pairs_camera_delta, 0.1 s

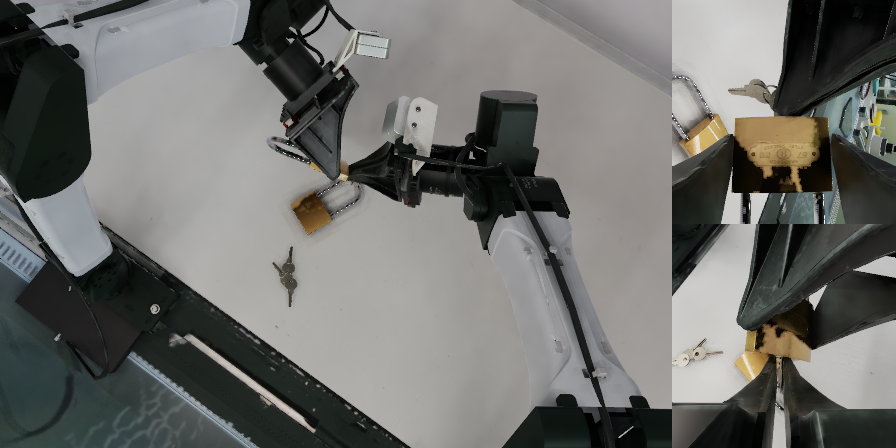R 27 -69 623, -96 -15 25, 21 -95 22, 3. L -5 -87 627, 66 67 34, 6 40 -92, 67. Camera 749, 1 -18 -98

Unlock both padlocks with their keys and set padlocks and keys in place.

R: position x=+6 y=+6 z=-1 rotation rx=+1.9 ry=+0.3 rz=+0.1 grip=-3 | L: position x=+1 y=+2 z=-3 rotation rx=-0.8 ry=+0.1 rz=+0.7 grip=-42
